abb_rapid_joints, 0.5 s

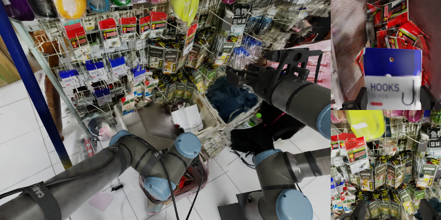R joints -9 -47 -119 -81 30 64, 396 -211 875, 90 5 -43, 5 -100 0, 75. L joints -135 -94 -124 -58 95 33, 211 11 461, -2 10 -99, -98 -19 0, 71. Camera 53 112 1229, 52 -17 -84, -17 -98 9
T_ROB_R: MoveAbsJ [-8.8,-46.5,-119.4,-81.0,29.8,64.0], vmax, fine, tool0;
T_ROB_R: g_MoveTo 74.9;
T_ROB_L: MoveAbsJ [-135.3,-94.0,-123.8,-57.9,94.9,33.4], vmax, fine, tool0;
T_ROB_L: g_MoveTo 70.9;

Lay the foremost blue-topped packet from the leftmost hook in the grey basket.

T_ROB_R: g_MoveTo 74.7;
T_ROB_L: MoveAbsJ [-135.4,-106.0,-129.4,-40.2,95.0,33.4], vmax, fine, tool0;
T_ROB_L: g_MoveTo 52.8;
